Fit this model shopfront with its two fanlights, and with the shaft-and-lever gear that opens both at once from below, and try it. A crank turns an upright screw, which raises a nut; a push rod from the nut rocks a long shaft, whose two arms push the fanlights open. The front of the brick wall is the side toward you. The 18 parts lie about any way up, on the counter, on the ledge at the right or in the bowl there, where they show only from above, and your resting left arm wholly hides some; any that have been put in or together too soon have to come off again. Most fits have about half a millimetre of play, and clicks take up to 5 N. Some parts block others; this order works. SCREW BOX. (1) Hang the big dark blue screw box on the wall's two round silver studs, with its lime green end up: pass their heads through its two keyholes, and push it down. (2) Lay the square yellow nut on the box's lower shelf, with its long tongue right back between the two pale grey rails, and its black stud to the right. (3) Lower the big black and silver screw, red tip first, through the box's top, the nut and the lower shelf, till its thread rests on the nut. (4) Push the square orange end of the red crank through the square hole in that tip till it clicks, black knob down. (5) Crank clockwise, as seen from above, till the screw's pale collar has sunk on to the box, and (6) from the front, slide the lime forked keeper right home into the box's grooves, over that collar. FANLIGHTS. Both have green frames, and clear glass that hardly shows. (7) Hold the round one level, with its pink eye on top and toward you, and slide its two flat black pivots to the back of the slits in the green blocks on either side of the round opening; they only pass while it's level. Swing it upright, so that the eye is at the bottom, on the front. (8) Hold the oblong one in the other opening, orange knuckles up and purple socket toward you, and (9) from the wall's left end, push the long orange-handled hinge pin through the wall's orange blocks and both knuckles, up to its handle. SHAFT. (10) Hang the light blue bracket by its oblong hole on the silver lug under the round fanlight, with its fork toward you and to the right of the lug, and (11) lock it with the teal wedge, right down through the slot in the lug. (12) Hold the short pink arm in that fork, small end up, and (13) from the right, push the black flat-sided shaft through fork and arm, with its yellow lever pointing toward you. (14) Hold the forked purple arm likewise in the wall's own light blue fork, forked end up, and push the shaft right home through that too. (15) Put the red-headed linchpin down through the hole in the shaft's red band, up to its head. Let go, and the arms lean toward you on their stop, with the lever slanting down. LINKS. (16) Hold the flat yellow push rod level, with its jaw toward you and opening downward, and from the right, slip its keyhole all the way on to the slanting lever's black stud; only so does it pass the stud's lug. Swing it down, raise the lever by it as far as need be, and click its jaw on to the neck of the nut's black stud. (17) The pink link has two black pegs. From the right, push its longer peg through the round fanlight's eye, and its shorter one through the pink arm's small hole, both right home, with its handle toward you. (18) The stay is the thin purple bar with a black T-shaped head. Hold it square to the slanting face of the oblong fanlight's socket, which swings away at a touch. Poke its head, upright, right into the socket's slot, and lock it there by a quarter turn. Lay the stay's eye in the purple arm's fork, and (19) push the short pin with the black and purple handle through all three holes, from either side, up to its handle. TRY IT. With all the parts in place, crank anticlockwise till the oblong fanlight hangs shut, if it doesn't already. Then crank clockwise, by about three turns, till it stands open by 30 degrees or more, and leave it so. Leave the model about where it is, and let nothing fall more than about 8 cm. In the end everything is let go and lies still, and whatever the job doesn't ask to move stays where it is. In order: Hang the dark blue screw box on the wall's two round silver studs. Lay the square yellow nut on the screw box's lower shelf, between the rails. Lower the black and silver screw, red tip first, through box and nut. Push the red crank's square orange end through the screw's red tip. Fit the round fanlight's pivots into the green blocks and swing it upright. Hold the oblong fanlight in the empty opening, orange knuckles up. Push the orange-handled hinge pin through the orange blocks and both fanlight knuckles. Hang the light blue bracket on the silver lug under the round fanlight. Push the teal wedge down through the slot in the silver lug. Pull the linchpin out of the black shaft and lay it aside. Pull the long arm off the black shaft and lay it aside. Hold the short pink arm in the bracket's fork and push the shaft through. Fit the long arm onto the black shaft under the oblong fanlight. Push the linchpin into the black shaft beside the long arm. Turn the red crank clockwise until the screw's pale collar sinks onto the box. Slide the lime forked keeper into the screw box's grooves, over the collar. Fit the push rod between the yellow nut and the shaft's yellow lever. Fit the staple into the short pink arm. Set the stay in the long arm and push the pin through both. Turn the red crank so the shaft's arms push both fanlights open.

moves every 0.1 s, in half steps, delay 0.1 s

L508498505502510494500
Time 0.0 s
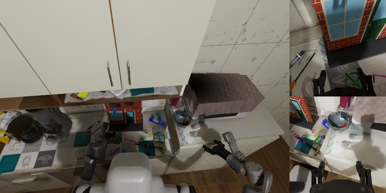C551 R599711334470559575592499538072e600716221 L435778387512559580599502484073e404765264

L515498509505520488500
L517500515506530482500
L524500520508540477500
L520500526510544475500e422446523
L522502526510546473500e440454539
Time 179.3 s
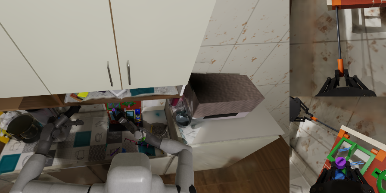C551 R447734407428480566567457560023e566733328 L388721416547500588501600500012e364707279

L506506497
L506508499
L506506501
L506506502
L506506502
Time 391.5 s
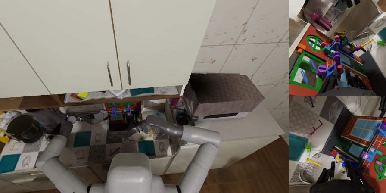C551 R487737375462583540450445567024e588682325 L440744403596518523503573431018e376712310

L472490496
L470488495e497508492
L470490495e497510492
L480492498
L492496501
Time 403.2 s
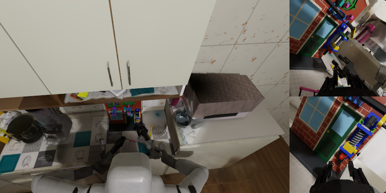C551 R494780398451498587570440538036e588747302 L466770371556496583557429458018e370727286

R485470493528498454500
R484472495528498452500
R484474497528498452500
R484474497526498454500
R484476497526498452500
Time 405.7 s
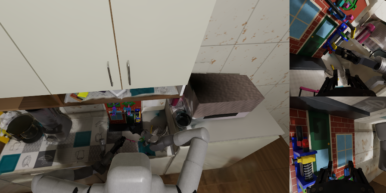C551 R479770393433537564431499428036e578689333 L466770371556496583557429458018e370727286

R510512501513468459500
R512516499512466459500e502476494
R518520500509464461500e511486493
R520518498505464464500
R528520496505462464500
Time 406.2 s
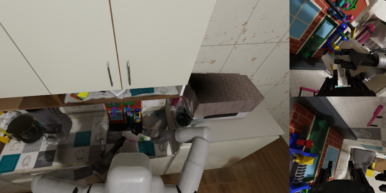C551 R482777390433560544467528410036e579683331 L466770371556496583557429458018e370727286

R531522495503460464500e498488498
R541528493499458466500e504502498
R541524493496460472500
R550528496492458471500
R557528495488456471500e485516511
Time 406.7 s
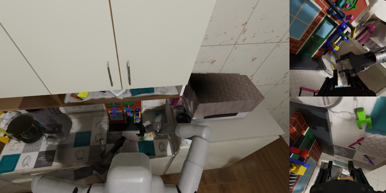C551 R491784386441578518510529405036e576681332 L466770371556496583557429458018e370727286

R568532506484460473500e487536515
R566536506480464476500
R561540513480470478500
R559542517478476480500e454572522
R529542512487490489500e473566514
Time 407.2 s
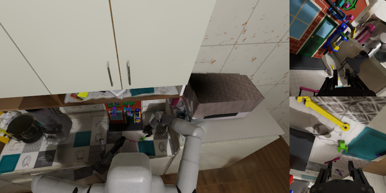C551 R511794385464591481551502414036e568689336 L466770371556496583557429458018e370727286

R492538503
R488522497
R496506500
R498498504
R496498504
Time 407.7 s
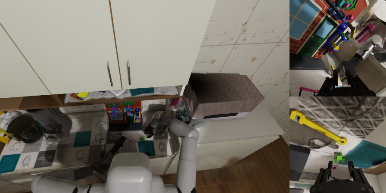C551 R510799386464591480550501413036e565697338 L466770371556496583557429458018e370727286

R496498502
R498498502
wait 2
R496508500496496506500
R492518499493494513500
R492528497495498508500
R492526495
R489522493
R493524493
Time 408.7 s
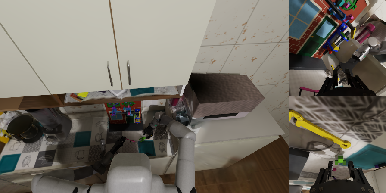C551 R507804385459588476552501415036e563703338 L466770371556496583557429458018e370727286

R495520494500500500486
R496516496500500500486
R498512496500500500469
R500508498500500500476
R500504498498500500489
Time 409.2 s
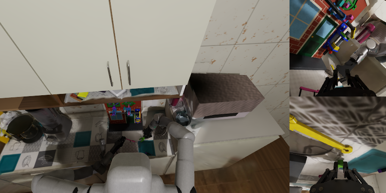C551 R506807384459588476552501415012e562705338 L466770371556496583557429458018e370727286

R500504498498500498489
R502504498500500498489
R502504498
R502504496
R504504496
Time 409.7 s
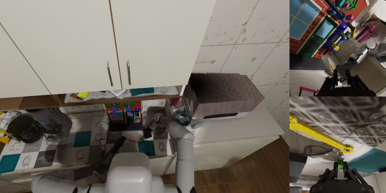C551 R506807384459588476552501414012e561705338 L466770371556496583557429458018e370727286

R504504498
R502504498
R504504496
R504504496
R502504498
R502504498
R502504498
R502504498
R502504498
R502488498
R502470496
R500456504502506500490
R495450512506512499490
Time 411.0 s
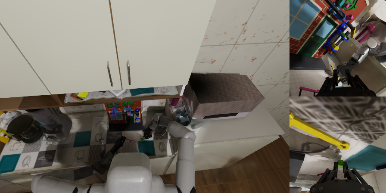C551 R507804383460588476551500414012e563702338 L466770371556496583557429458018e370727286

R489454517510526495490
R486458519513540493490e543456486
R485456515513546493490e548462482
R477448514512548497490
R475442512510548499490
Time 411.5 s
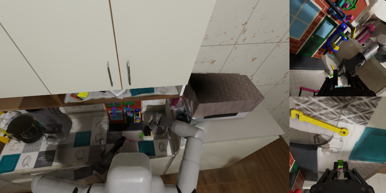C551 R504794388462593501515507401012e573691335 L466770371556496583557429458018e370727286

R479442510508550501490
R479440506506550502490
R480440504506550502490
R478438502504552504490
R476436496503550506490
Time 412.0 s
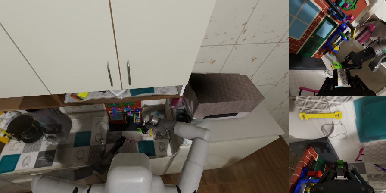C551 R501781390469592523466512407012e580688332 L466770371556496583557429458018e370727286

R477438492503550508490
R477440490503550510490
R477442490501550510490
R479444488501550512490e492484501
R477446490505550512490e488476503
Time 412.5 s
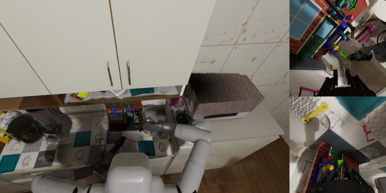C551 R497768387477590537425508434012e581689331 L466770371556496583557429458018e370727286

R483446493505550508490
R479452490505548510490
R478456494507548511490
R482470498505546508490
R484478503505542508490
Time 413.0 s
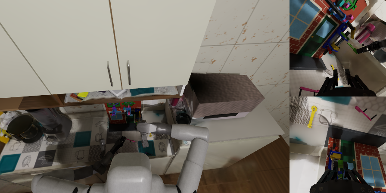C551 R494759386489587548404503472012e577685333 L466770371556496583557429458018e370727286

R487488509505532506490e461460507
R491496511504524504490e464452503
R500490528506512501490
R497492532
R498494520e488480497
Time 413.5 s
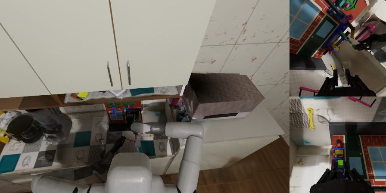C551 R492757388497585552400500494012e569680335 L466770371556496583557429458018e370727286

R499496508e490480497
R501492506
R498494504
R498494504
R498494504
R498494502
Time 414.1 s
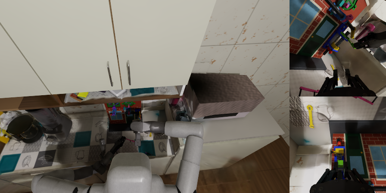C551 R492757390497585552400500494012e568678334 L466770371556496583557429458018e370727286

R498496500
hold
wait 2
R500498500496502498490
R502498502492502495490
R502496504
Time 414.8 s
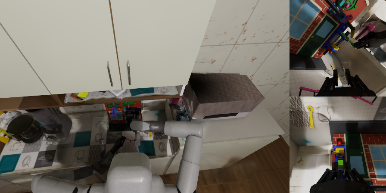C551 R492757390498586550400501495012e567677334 L466770371556496583557429458018e370727286

Re492482497
Re494484498
R504500502
R502504500
hold
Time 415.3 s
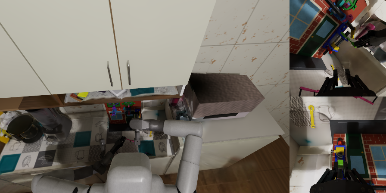C551 R493756391499587550400501495012e566676334 L466770371556496583557429458018e370727286

hold
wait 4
R500500502
R500500504
R502500504
R502500504e489474493
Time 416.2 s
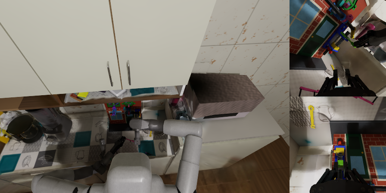C551 R492757391499587550400501495012e565675334 L466770371556496583557429458018e370727286

R499500506e485470493
R501494512
R501496508
R501496506
R501496506e494486496
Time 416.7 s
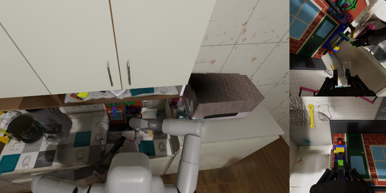C551 R492757392499587549400502495012e563672333 L466770371556496583557429458018e370727286

R502498504e494486496
R502496504
R500496502
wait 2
R499496508
R501496516
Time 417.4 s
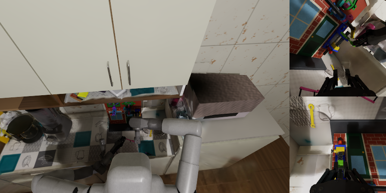C551 R493757393499587549400502495012e563670333 L466770371556496583557429458018e370727286

R500496518
R501500516
R501500516
R501500516e492492497
R502500518500500502490e492490497
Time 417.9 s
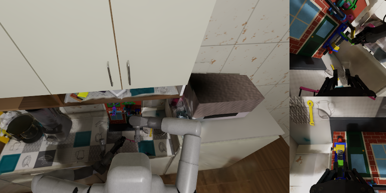C551 R492756395499587549400502494012e562670333 L466770371556496583557429458018e370727286

R502500518
R502498520
R502498518
R503498516
R503498514
